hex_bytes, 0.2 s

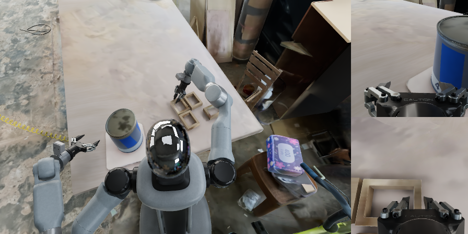R -6 1109 806, -37 90 -22, -49 1 87, 30. L -481 986 461, 28 57 77, 94 -1 -34, 101. Camera 1937, 0 86 52, 100 1 0

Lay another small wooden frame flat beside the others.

8277EE709800800800AEA800800800800800800000
